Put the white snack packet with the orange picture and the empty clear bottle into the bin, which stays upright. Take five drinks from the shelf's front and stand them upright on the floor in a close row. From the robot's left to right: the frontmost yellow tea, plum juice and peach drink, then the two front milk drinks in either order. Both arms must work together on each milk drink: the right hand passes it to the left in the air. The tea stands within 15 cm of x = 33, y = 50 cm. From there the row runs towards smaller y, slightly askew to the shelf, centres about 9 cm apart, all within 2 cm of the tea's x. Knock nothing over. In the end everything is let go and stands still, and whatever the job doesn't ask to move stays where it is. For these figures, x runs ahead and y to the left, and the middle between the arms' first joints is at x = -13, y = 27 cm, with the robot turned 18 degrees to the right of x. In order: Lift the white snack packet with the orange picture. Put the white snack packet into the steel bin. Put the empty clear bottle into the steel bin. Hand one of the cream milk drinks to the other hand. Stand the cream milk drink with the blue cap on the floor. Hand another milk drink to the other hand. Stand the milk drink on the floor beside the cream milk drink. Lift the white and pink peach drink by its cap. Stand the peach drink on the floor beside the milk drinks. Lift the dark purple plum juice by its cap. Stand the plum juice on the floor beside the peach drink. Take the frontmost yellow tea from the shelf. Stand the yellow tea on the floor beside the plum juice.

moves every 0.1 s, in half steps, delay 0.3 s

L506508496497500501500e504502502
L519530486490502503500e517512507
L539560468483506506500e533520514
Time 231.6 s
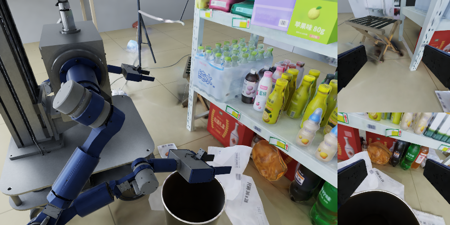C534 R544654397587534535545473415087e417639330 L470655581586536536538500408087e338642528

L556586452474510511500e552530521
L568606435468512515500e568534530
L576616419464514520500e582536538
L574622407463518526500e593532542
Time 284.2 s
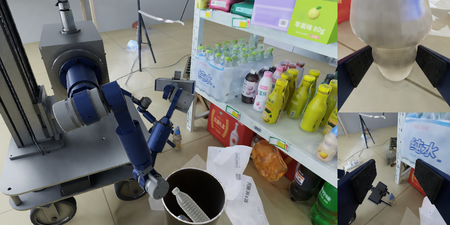C534 R510618490518534592598500481057e478647376 L510738516573551454447500416086e401651545

hold
L490492504
L483486510
L468474520
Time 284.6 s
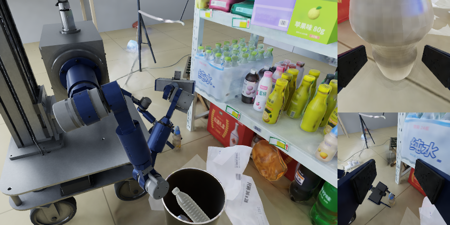C534 R510618490518534592598500481057e478647376 L510738516573551454447500416086e399651545

L456462528
L447444528
L451422530
L471410508503518499500
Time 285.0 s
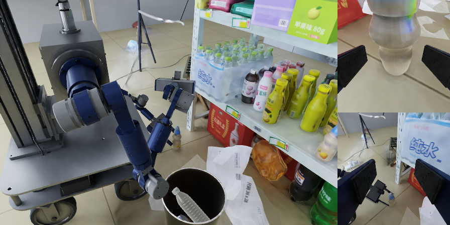C534 R510618490518534592598500481057e478647376 L505731520573550454447499415086e389652550

L495404485503534499500
L509398484502538501500
L513394484501538498500
L516392483501538498500
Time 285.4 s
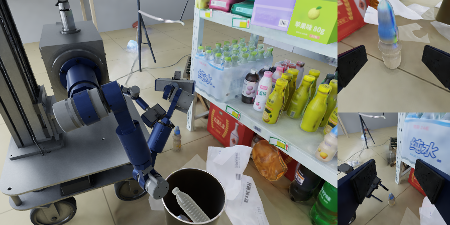C534 R510618490518534592598500481057e478647376 L499712521567550446437499422086e380650560

L514394482500536500500
L514394482501538498500
L514394482501538498500
L516390481501536498500
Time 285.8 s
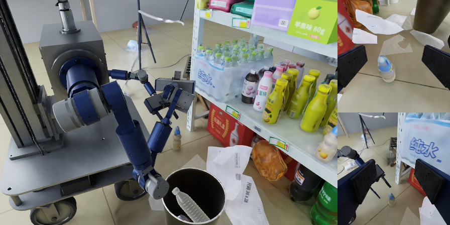C534 R510618490518534592598500481057e478647376 L501690517549551429418499443086e393644573

L515390480501538498500
L511436489501520498500
L507480499
hold
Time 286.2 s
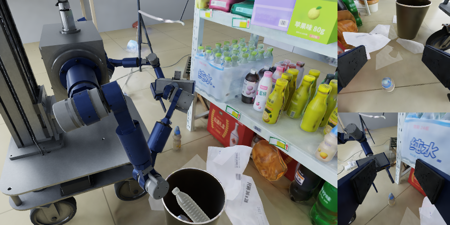C534 R510618490518534592598500481057e478647376 L504667513527551418405499469086e408635580

hold
hold
hold
hold
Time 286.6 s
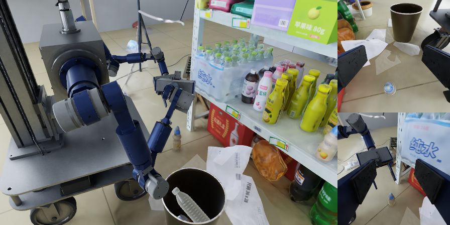C534 R510618490518534592598500481057e479646376 L505664512526550417404500470086e414632581

R521506496500504500500e504500495
R587520483496516500500e517494490
R665534459491530501500e536488485
R736536423492544499500e551480475
R780530380492554499500e558474468
R797514333494560498500e566466466
R792496291499562497500e564462464
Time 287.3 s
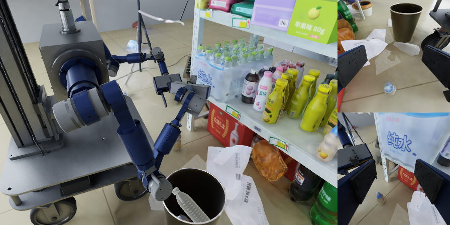C534 R542624482536538585592499461057e485644373 L505664512526550417404500470086e414632581

R664490368501536498500e538476476
R643480360503534497500e535474478
R682468296506548496500e547464469
R670460273506550496500e546460467
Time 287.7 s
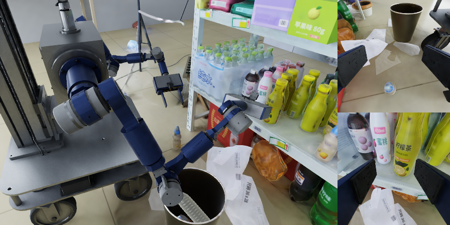C534 R597625447567539563570496429057e497637366 L505664512526550417404500470086e414632581

R613464323506536496500e534468475
R563478392505522498500e520480487
R522490457503508499500e509492495
R503496493
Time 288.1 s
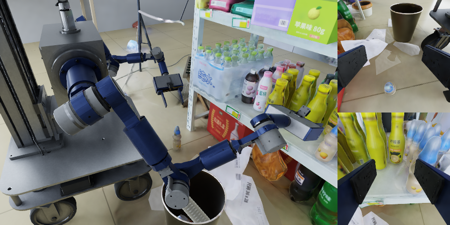C534 R629619406584535541544499410057e504632361 L505664512526550417404500470086e414632581

hold
hold
hold
R510506502
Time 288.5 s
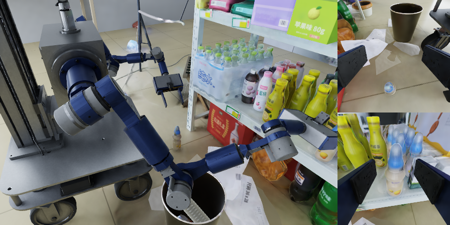C534 R632617401586534538541500409057e506629360 L505664512526550417404500470086e414632581

R517510505
R519510508
R520510508
R520510508
R519508508
R520508508
